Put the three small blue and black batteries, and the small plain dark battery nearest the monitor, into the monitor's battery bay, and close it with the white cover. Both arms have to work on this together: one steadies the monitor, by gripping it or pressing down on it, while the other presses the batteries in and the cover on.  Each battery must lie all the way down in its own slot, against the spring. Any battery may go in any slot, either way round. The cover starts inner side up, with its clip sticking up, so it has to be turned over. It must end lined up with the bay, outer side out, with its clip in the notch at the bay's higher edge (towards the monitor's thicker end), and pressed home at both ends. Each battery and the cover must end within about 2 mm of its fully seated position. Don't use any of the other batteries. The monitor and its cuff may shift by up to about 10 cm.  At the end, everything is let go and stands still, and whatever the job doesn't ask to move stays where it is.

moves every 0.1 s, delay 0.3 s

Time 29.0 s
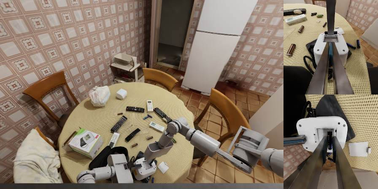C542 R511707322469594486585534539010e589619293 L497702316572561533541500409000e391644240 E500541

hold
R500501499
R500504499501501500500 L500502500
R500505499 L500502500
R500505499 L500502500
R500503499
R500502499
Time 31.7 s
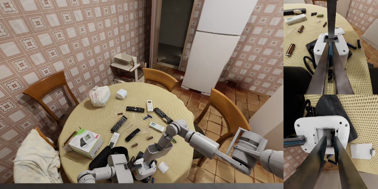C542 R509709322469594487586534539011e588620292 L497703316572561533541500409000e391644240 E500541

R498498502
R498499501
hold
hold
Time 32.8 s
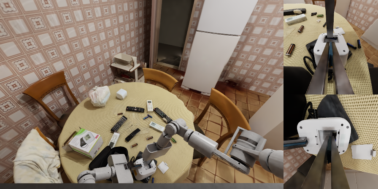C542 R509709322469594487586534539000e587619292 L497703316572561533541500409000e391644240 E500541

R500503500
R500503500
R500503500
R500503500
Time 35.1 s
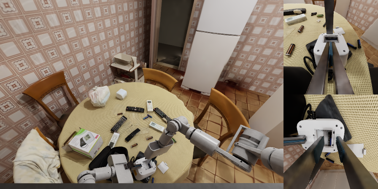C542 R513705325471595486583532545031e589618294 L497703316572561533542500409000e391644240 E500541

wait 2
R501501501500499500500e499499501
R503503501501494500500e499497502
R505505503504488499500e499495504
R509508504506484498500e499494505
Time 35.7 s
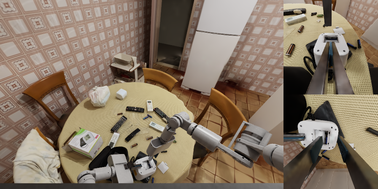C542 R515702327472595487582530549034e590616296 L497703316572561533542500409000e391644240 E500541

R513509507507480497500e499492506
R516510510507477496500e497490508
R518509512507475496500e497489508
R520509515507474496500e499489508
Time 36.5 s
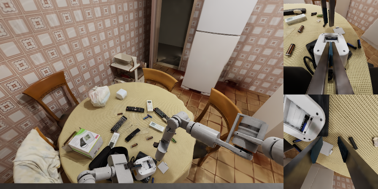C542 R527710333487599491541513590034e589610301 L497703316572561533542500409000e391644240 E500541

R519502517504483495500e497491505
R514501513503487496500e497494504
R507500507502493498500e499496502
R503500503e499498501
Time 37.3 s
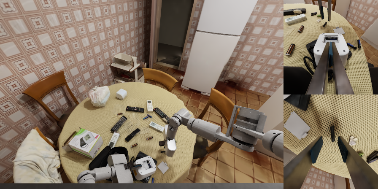C542 R540713343499600500500500600034e589605305 L497703316572561533542500409000e391644240 E500541

R497504501500496500494
R495509503500492500494
R494510502500493500493
R494509502500495500495
R496508501500497500500
R498507500
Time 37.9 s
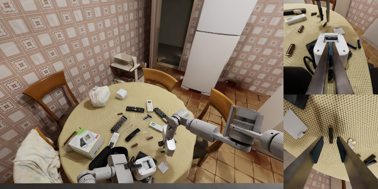C542 R538715344499600500493500600029e586604304 L497703316572561533542500409000e391644240 E500541

R499508500
R499508500
R499504499500499500481
R500501499500499500481
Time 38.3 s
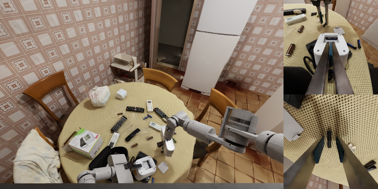C542 R537718345499600500489500599027e581605303 L497703316572561533542500409000e391644240 E500541

R500500500500500500490
hold
hold
hold
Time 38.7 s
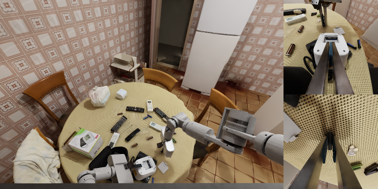C542 R537720345499600500489500599010e579605303 L497703316572561533542500409000e391644240 E500541

R498491497499503500500
R495482495498506501500
R488481490497511502500
R484484486496516502500
R482484483496518503500
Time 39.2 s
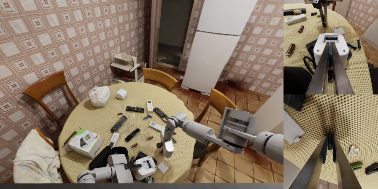C542 R536718343499600499492501600010e580605303 L497703316572561533542500409000e391644240 E500541

R482484483496518503500
R483485484495517503500
R482484484495517503500
R482484483496517502500
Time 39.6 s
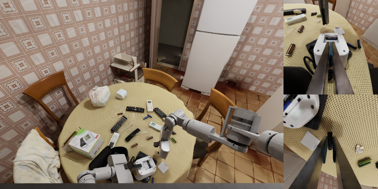C542 R529711337495600494515507599010e583605304 L497703316572561533542500409000e391644240 E500541

R482484483496517502500
R482484484495517503500
R482484484495518503500e505508495
R485488487496515503500e504508495
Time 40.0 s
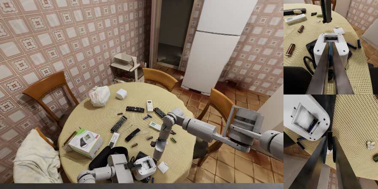C542 R522704331489599490541514590010e586605304 L497703316572561533542500409000e391644240 E500541

R489493490497512502500
R491494492498510501500
R494495494499507501500
R495502496497510502500
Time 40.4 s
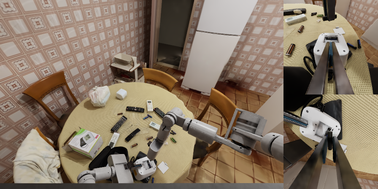C542 R515698325482598487560521577010e588607303 L497703316572561533542500409000e391644240 E500541

R495507497496514502500
R496506498497510502500
R497506499498509502500
R497506499498510501500
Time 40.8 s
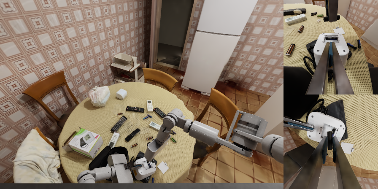C542 R512698322478597487570525566010e589609302 L497703316572561533542500409000e391644240 E500541

R498507498498509501500
R498505499498508501500
R499505499498506501500
R498505499499505501500
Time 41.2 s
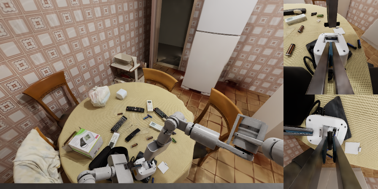C542 R511701322474596487579529554010e590612300 L497703316572561533542500409000e391644240 E500541

R498504499499505501500
R498504500499504501500
R498503500499503501500
R499503499499503500500
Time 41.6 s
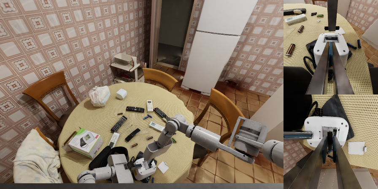C542 R510703321471595487583531546010e591614298 L497703316572561533542500409000e391644240 E500541

R499502499
R499502500
R499502500500501500500
R499502500
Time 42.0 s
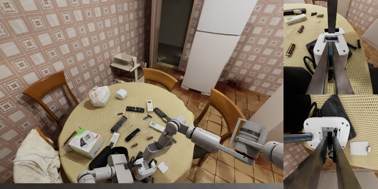C542 R509704321470595487585533542010e591615297 L497703316572561533542500409000e391644240 E500541

R499502499
R499502499
R499502500
R499502500
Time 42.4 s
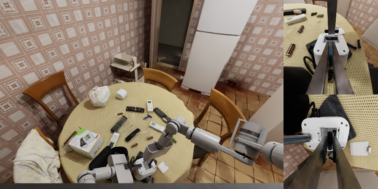C542 R509705321470595487585532541010e591615297 L497703316572561533542500409000e391644240 E500541

R499502500
R499502500
R499502500
R499501499
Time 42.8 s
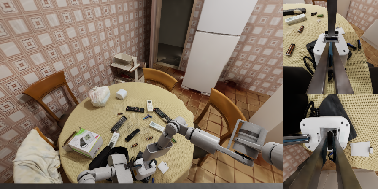C542 R509706321470595487586532540010e590615297 L497703316572561533542500409000e391644240 E500541

R499501499
hold
hold
hold
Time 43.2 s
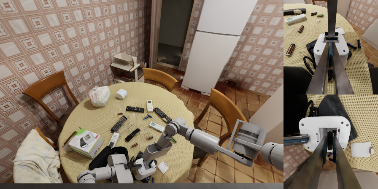C542 R509707321470595487586533540010e590615296 L497703316572561533542500409000e391644240 E500541

hold
R499502501499501501500
R498503501
R498504501
R498504501
R499502500500501500500
R498501499
R499503499
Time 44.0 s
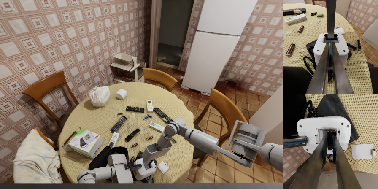C542 R508709322469594487586533540010e589616296 L497703316572561533542500409000e391644240 E500541

R499503500
hold
R499500500500500500506
R500500500500500500506
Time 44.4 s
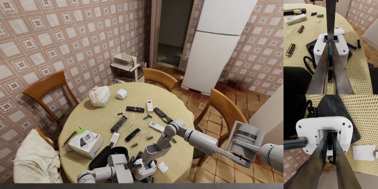C542 R508710321469594487586534539010e588616296 L497703316572561533542500409000e391644240 E500541

hold
hold
hold
hold
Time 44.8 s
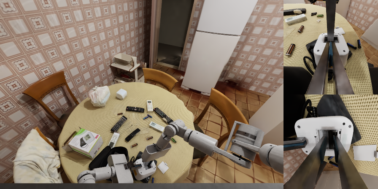C542 R508710321469594487586533539015e588616295 L497703316572561533542500409000e391644240 E500541

R501497499
R503493498
R503494497500500500485
R503497496500500500485
R501499497500500500494
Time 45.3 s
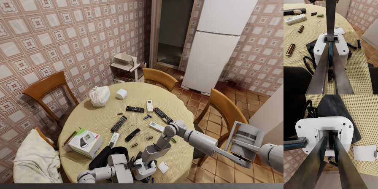C542 R508709321469594487586534539015e588616295 L497703316572561533542500409000e391644240 E500541

hold
hold
hold
R499501500
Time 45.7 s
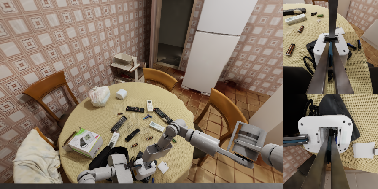C542 R508708320469594488586534539000e590616296 L497703316572561533542500409000e391644240 E500541

R498502500
R498503501
R498503500
R499503500
R500503500
R500502500
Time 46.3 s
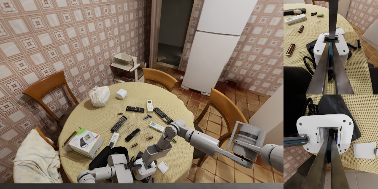C542 R508709320469594487586534539000e589616295 L497703316572561533542500409000e391644240 E500541

R500502500
R500503501
R500503501
R499502500
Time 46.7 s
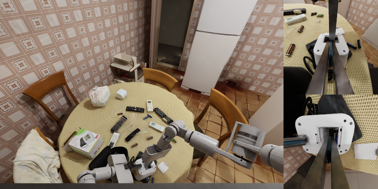C542 R508710320469594487586534538000e589617295 L497703316572561533542500409000e391644240 E500541

R500502500
R500502500
R499502500
R500500500
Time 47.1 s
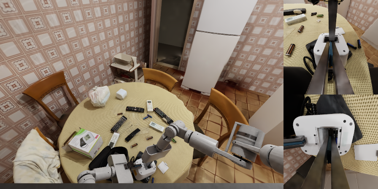C542 R508711320469594487586534538000e588617295 L497703316572561533542500409000e391644240 E500541

R500500500
hold
hold
hold
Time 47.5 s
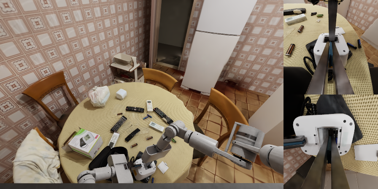C542 R508711320469594487586534538000e588617295 L497703316572561533541500409000e391644240 E500541

hold
R504491500500499500519
R507481501500499500519
R512478492501494499528
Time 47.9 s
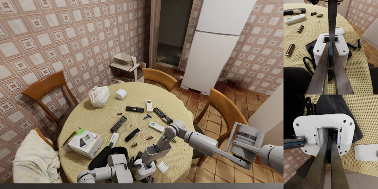C542 R507711320468594487586534539000e589617295 L497703316572561533542500409000e391644240 E500541

R514477482503489498516
R510488488502493499507
R503497498
hold
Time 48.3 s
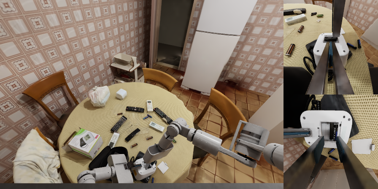C542 R511704317470594486583533545031e593616296 L497703316572561533542500409000e391644240 E500541

hold
hold
R500500501504486502500
R500500500508472504500
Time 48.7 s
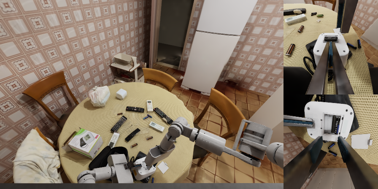C542 R512702314471595486581532548034e596615297 L497703316572561533542500409000e391644240 E500541

R500500500510468504500
R500500500510468504500
R503500495507476501500
R505499490505484497500
R504499493503490497500
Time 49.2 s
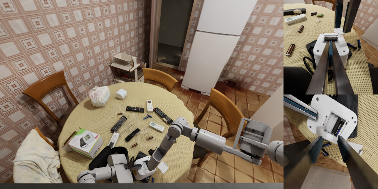C542 R513702315472595486554528580034e596614298 L497703316572561533542500409000e391644240 E500541

R504500492503489497500
R506500489505486496500
R504499492504490497500
R504500492503490497500
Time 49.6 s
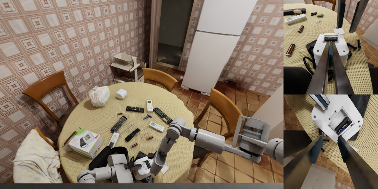C542 R514703312477596486535521591034e596613299 L497703316572561533542500409000e391644240 E500541

R506500489504486496500
R504499492503490497500
R504499493503490497500
R505500490505486496500
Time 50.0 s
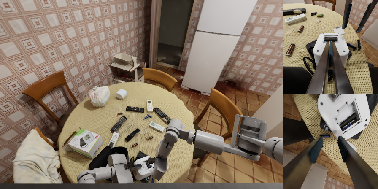C542 R517703307484598489519514597034e594611300 L497703316572561533542500409000e391644240 E500541

R503500492503490497500
R504499492503489497500
R506499490505486497500
R504500492503490498500
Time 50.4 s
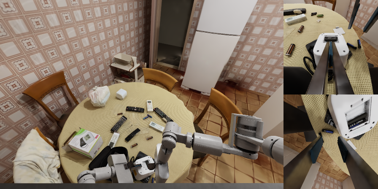C542 R518703303491599492502508600034e592610301 L497703316572561533542500409000e391644240 E500541

R504502493503491497500
R504502492503489497500
R503502492503490497500
R502505495502495499500
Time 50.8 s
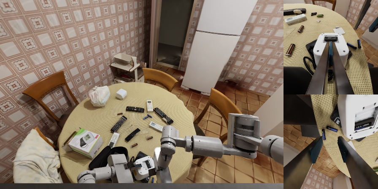C542 R520703300496600496487504599034e591610301 L497703316572561533542500409000e391644240 E500541

R501507497
R501508498
R501507498
R501506499
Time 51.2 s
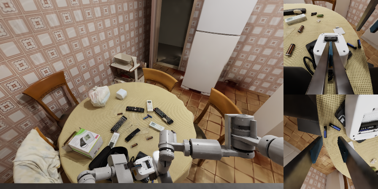C542 R522704298499600499476500597034e589610301 L497703316572561533542500409000e391644240 E500541

R501505499
R500505499500499499500
R500504499
R500503498
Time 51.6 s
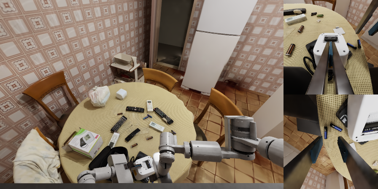C542 R522707297498600499475500597034e589611300 L497703316572561533542500409000e391644240 E500541

R500504499
R500503499
R500503499e502505495
R500503500e502505495
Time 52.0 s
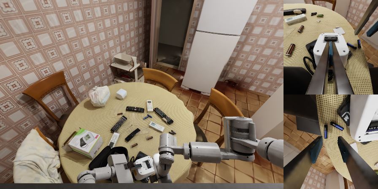C542 R523709297500600499475500597034e589612299 L497703316572561533542500409000e391644240 E500541

R501502499
R501502499
R500502500
R500502500
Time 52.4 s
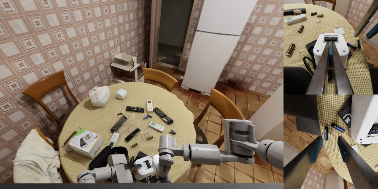C542 R522710296499600500474500597034e589613298 L497703316572561533542500409000e391644240 E500541

R500502499
R500502499
R500502499
R500502500
